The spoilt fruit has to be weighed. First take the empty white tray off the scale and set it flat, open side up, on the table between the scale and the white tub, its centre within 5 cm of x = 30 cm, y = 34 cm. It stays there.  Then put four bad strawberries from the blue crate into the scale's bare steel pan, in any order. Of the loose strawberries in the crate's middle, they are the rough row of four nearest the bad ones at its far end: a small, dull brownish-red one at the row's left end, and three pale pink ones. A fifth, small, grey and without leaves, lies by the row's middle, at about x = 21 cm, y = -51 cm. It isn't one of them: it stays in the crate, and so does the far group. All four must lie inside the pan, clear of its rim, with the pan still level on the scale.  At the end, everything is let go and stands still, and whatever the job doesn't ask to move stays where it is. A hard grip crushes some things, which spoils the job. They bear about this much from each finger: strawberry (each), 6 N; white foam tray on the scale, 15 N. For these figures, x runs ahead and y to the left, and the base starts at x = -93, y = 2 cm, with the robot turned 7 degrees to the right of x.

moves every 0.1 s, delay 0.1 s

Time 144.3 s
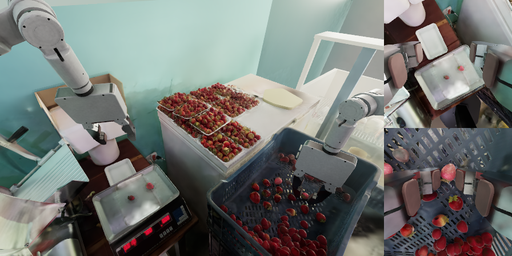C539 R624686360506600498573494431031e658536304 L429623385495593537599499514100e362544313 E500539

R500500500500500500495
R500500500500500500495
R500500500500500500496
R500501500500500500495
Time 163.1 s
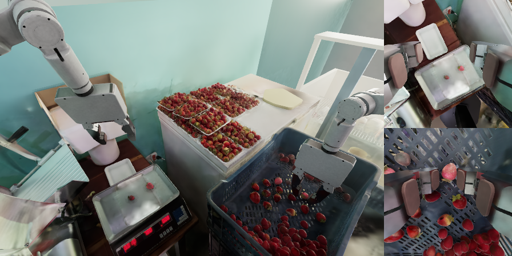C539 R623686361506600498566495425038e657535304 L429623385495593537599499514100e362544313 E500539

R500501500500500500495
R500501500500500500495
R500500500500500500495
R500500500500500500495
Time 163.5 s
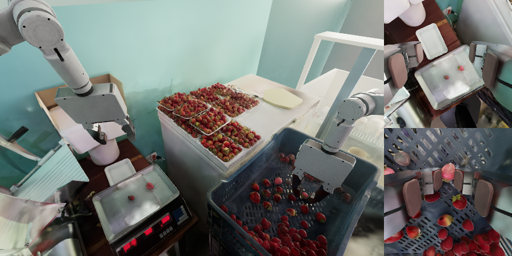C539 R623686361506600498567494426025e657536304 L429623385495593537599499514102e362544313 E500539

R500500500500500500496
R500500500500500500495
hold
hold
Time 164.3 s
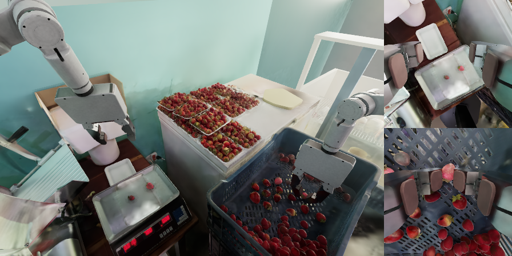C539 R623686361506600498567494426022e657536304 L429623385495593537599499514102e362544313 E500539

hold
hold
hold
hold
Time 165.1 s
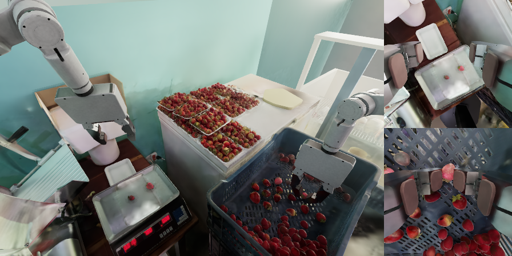C539 R623686361506600498567494426022e657536304 L429623385495593537599499514101e362544313 E500539

hold
hold
hold
hold
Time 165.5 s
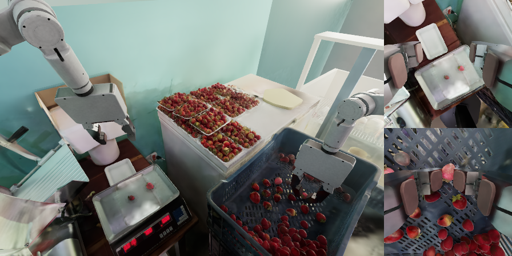C539 R623686361506600498567494426022e657536304 L429623385495593537599499514102e362544313 E500539

hold
hold
hold
hold
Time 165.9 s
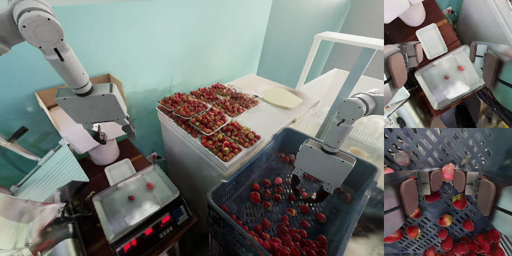C539 R623686361506600498567494426022e657536304 L429623385495593537599499514100e362544313 E500539

hold
hold
hold
hold
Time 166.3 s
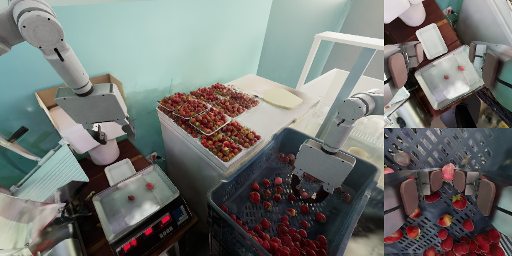C539 R623686361506600498567494426022e657536304 L429623385495593537599499514102e362544313 E500539

hold
hold
hold
hold
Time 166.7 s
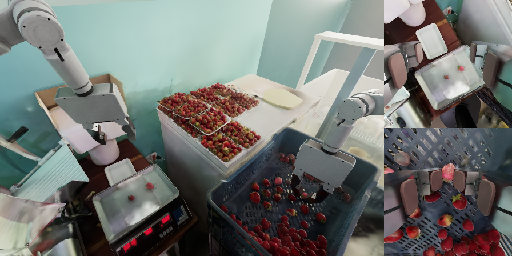C539 R623686361506600498567494426022e657536304 L429623385495593537599499514100e362544313 E500539

hold
hold
hold
hold
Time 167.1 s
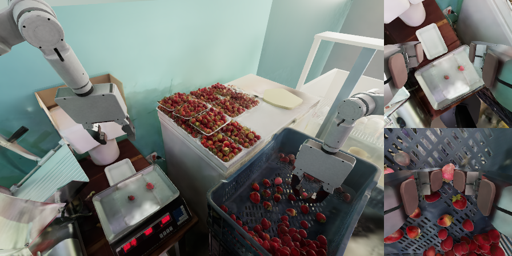C539 R623686361506600498567494426022e657536304 L429623385495593537599499514102e362544313 E500539

hold
hold
hold
hold
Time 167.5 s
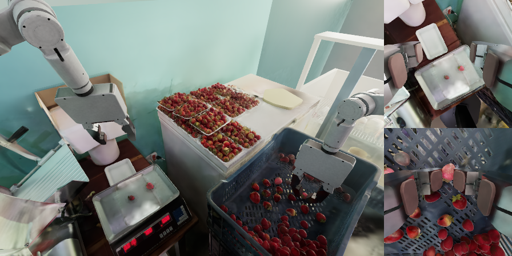C539 R623686361506600498567494426022e657536304 L429623385495593537599499514100e362544313 E500539

hold
R500499500
hold
hold
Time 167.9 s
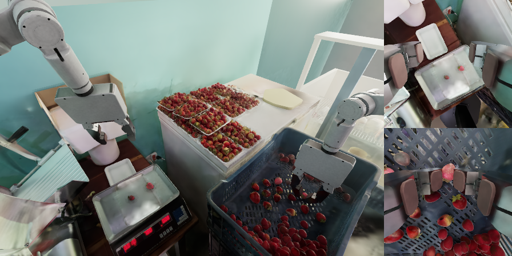C539 R623686361506600498567494426022e657536304 L429623385495593537599499514102e362544313 E500539

hold
hold
hold
hold
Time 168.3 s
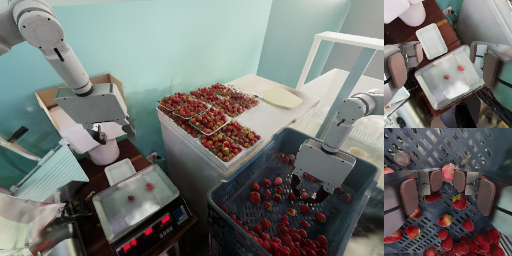C539 R623686361506600498567494426022e657536304 L429623385495593537599499514100e362544313 E500539

hold
hold
hold
hold
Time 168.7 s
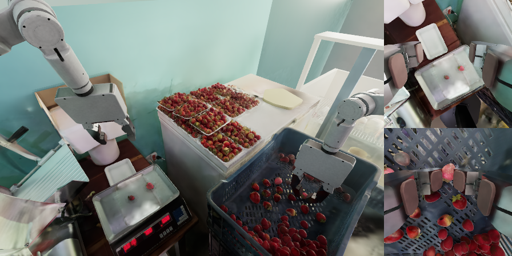C539 R623686361506600498567494426022e657536304 L429623385495593537599499514102e362544313 E500539

hold
hold
hold
hold
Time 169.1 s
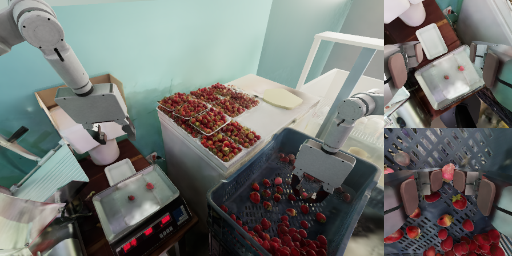C539 R623686361506600498567494426022e657536304 L429623385495593537599499514101e362544313 E500539

hold
hold
hold
hold
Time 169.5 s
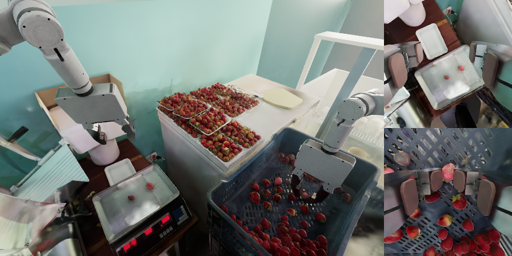C539 R623686361506600498567494426022e657536304 L429623385495593537599499514100e362544313 E500539

hold
hold
hold
hold
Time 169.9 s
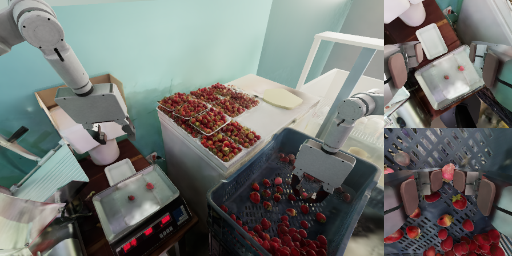C539 R623686361506600498567494426022e657536304 L429623385495593537599499514102e362544313 E500539

hold
hold
hold
hold
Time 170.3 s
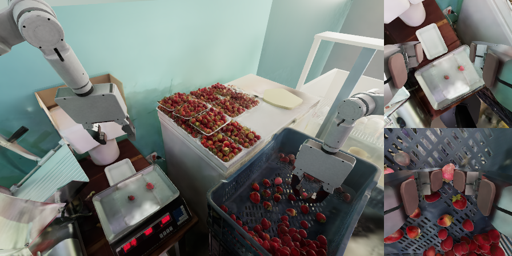C539 R623686361506600498567494426022e657536304 L429623385495593537599499514100e362544313 E500539

hold
hold
hold
hold
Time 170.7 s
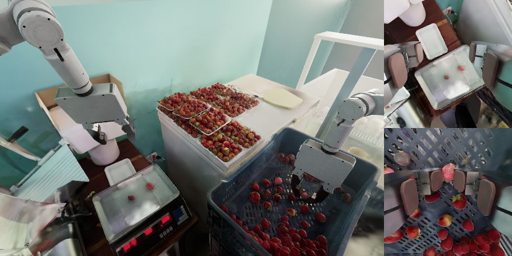C539 R623686361506600498567494426022e657535304 L429623385495593537599499514102e362544313 E500539

R500499500500500500527
R500497500500501500527
R499492501500501500509
R499488501
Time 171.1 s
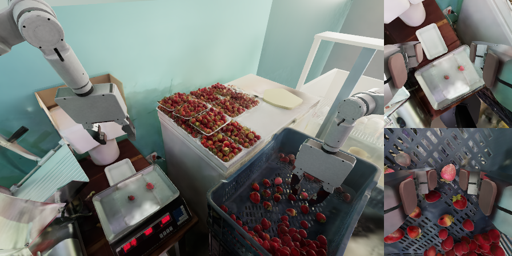C539 R623685361506600498566494425049e657535304 L429623385495593537599499514100e362544313 E500539

R499487501
R499487500
R499486500
R499486501
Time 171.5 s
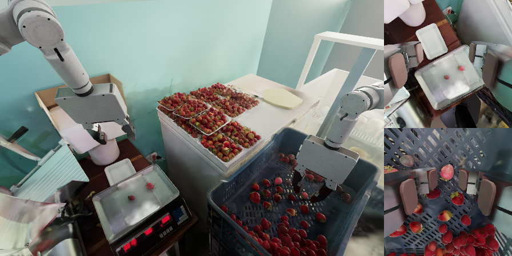C539 R623679361507600498566494425047e657532303 L429623385495593537599499514102e362544313 E500539

R499486501500500500524
R499487501500500500523
R499487501500499500539
R499486501500499500530
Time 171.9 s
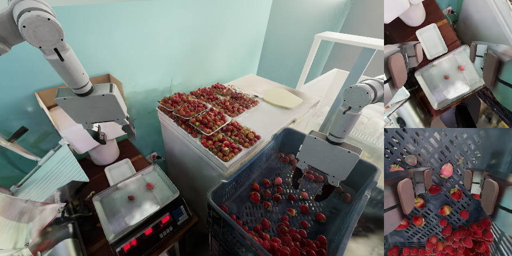C539 R623674361507600497566494425087e657530302 L429623385495593537599499514100e362544313 E500539

R499487501500500500511
R499488501
R500493501
R500497500
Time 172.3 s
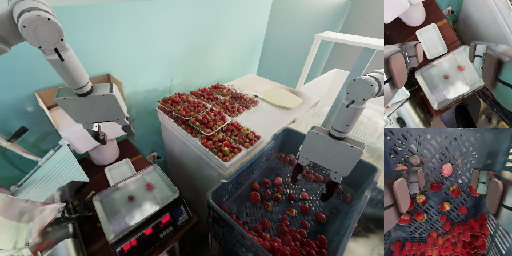C539 R623670361506600497566494425101e657528301 L429623385495593537599499514102e362544313 E500539

hold
hold
hold
hold
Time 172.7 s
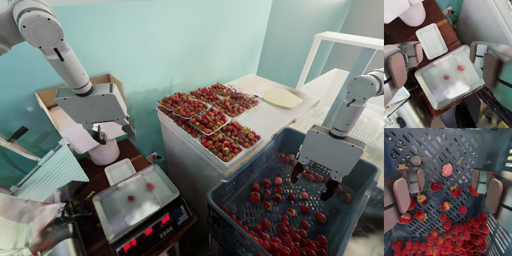C539 R623669361507600498566494425101e657528301 L429623385495593537599499514100e362544313 E500539

hold
hold
hold
hold
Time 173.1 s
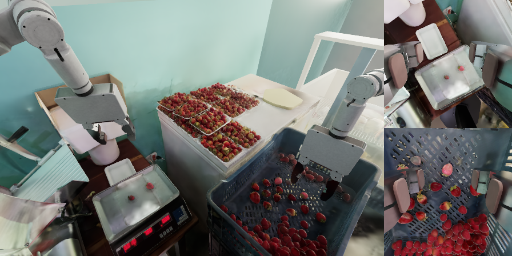C539 R623669361506600498566494425101e657528301 L429623385495593537599499514102e362544313 E500539

hold
hold
hold
hold
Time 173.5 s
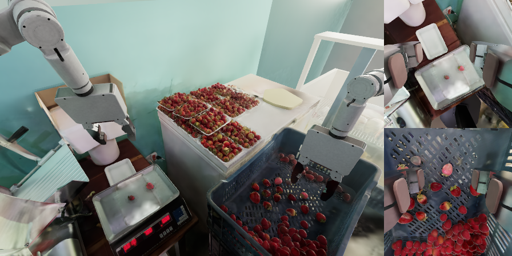C539 R623669361506600498566494425101e657528301 L429623385495593537599499514102e362544313 E500539

hold
hold
hold
hold
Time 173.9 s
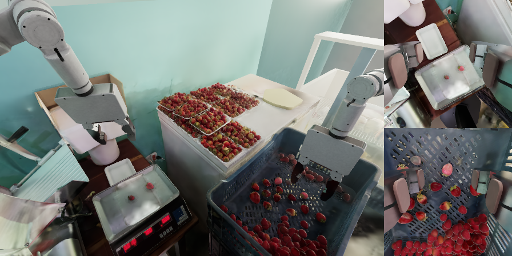C539 R623669361506600498566494425101e657528301 L429623385495593537599499514100e362544313 E500539

hold
hold
hold
hold
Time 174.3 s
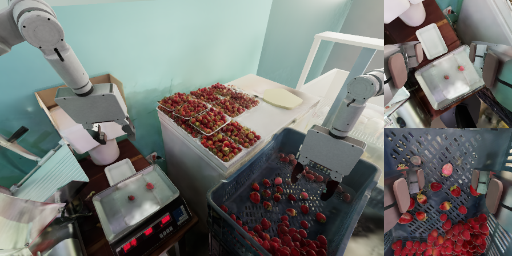C539 R623669361506600498566494425101e657528301 L429623385495593537599499514102e362544313 E500539

hold
hold
hold
hold
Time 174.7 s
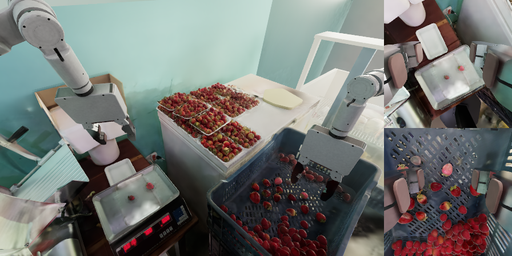C539 R623669361506600498566494425101e657528301 L429623385495593537599499514100e362544313 E500539

hold
hold
hold
hold
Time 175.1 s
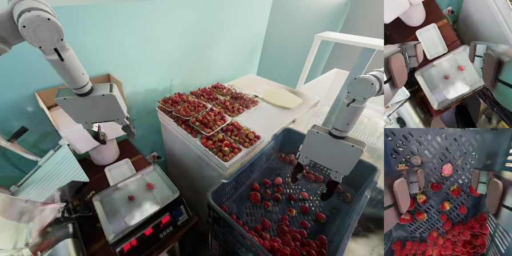C539 R623669361506600498566494425101e657528301 L429623385495593537599499514102e362544313 E500539

hold
hold
hold
hold
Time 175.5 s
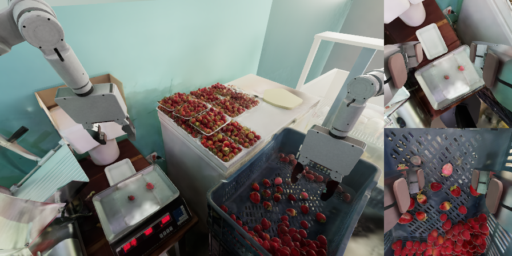C539 R623669361506600498566494425101e657528301 L429623385495593537599499514100e362544313 E500539

hold
hold
hold
hold
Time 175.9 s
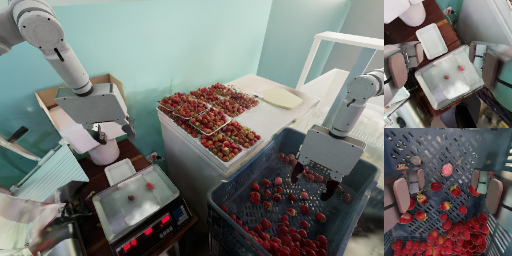C539 R623669361506600498566494425101e657528301 L429623385495593537599499514102e362544313 E500539

hold
hold
hold
hold
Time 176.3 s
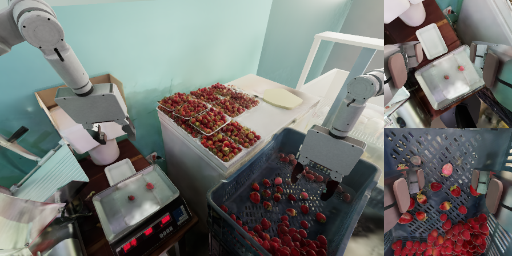C539 R623669361506600498566494425101e657528301 L429623385495593537599499514100e362544313 E500539

hold
hold
hold
hold
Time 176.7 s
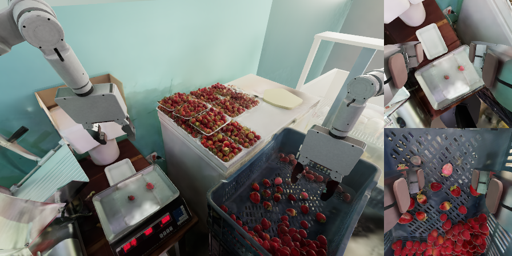C539 R623669361506600498566494425101e657528301 L429623385495593537599499514102e362544313 E500539

hold
hold
hold
hold
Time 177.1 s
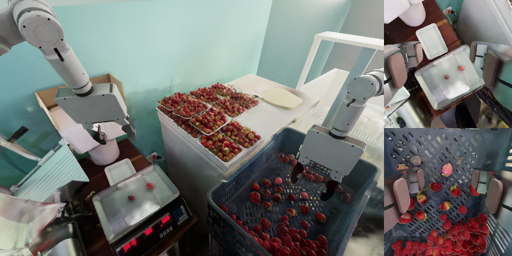C539 R623669361506600498566494425101e657528301 L429623385495593537599499514101e362544313 E500539

hold
hold
hold
hold
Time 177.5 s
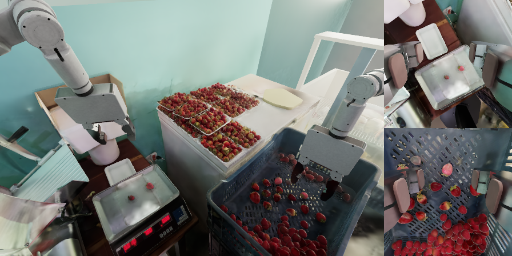C539 R623669361506600498566494425101e657528301 L429623385495593537599499514101e362544313 E500539

hold
hold
hold
hold
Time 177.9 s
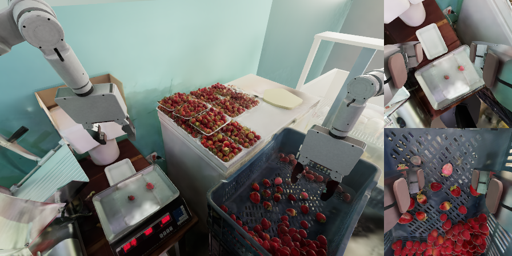C539 R623669361506600498566494425101e657528301 L429623385495593537599499514101e362544313 E500539

hold
hold
hold
hold
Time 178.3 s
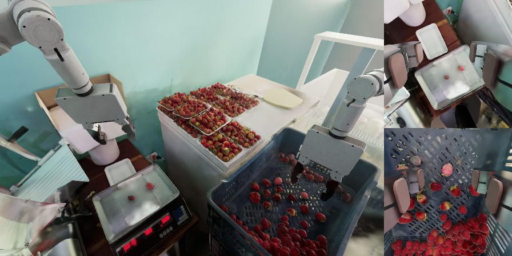C539 R623669361506600498566494425101e657528301 L429623385495593537599499514100e362544313 E500539

hold
hold
hold
hold
